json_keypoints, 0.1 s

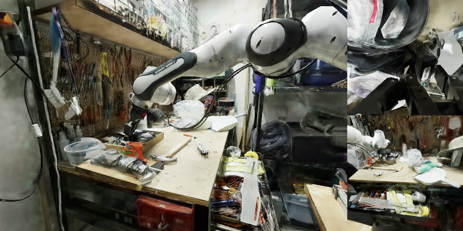R 871 -77 45, 40 15 -90, -34 94 0, 34. Camera 321 485 291, 47 -86 -19, -88 -47 -2
{"arm": {"points": [823.0, -95.2, 153.3, 880.5, -102.4, 44.9, 862.4, -52.0, 45.1]}}

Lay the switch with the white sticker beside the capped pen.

{"arm": {"points": [824.5, -93.6, 151.2, 881.3, -101.8, 42.4, 862.7, -50.8, 42.3]}}
